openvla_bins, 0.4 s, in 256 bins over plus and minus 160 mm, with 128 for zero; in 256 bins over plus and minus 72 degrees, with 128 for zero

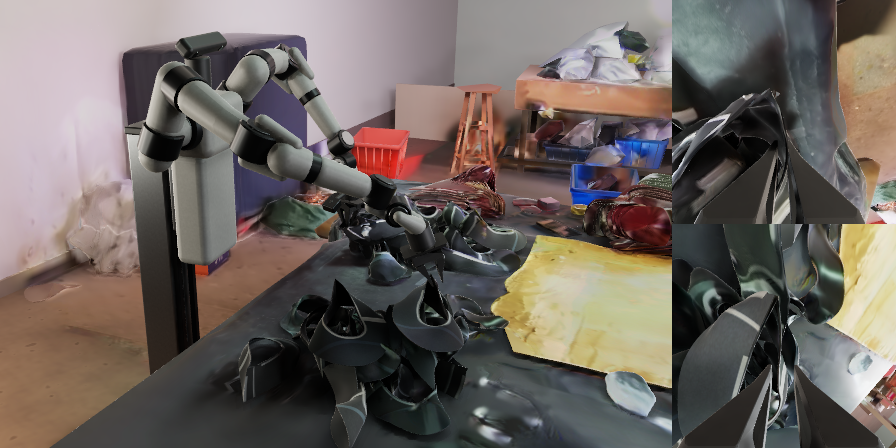R 224 124 1701, 36 86 37, 93 -36 -6, 20. L 34 3 2276, -7 92 39, -80 -29 53, 8. Camera 887, 0 -94 -34

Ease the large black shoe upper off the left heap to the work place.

61 84 152 119 98 140 84 131 131 121 129 120 126 0
